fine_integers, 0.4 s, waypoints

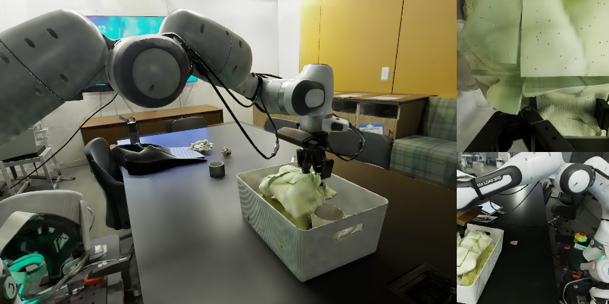R 773 125 176, -1 0 -100, 5 100 0, 57. Camera 271 -438 517, 36 88 -30, 92 -39 -6
77336,12544,17571,-767,-31284,36,5690

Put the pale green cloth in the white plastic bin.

77076,12990,17643,-387,-31379,-43,7189
